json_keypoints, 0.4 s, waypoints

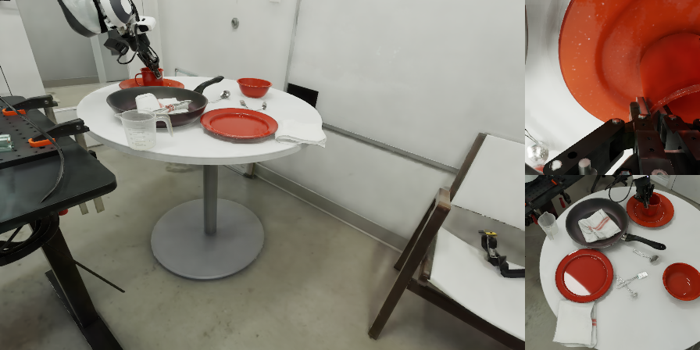R 628 274 74, 43 -3 -90, 8 100 0, 8. Camera 29 -756 340, 69 50 -53, 64 -76 11
{"arm": {"points": [576.2, 278.3, 182.4, 627.0, 260.4, 74.3, 629.3, 288.4, 74.4]}}

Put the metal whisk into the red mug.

{"arm": {"points": [569.4, 277.4, 199.8, 618.5, 246.0, 91.3, 623.0, 301.1, 91.5]}}
